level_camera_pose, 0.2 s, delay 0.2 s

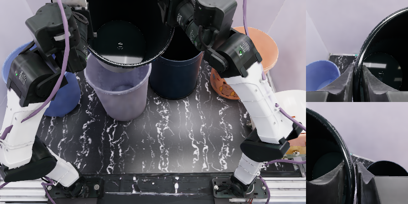R 30 394 536, -43 -3 90, 90 8 43, 14. L -178 379 474, -12 0 99, 99 7 12, 13. Camera 958, 0 86 51, 100 0 0
R507599384457497590590508543014 L456595369488500599599507512013

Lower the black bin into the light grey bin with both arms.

R500613392456513589590510543000 L448609376488515598599505511000
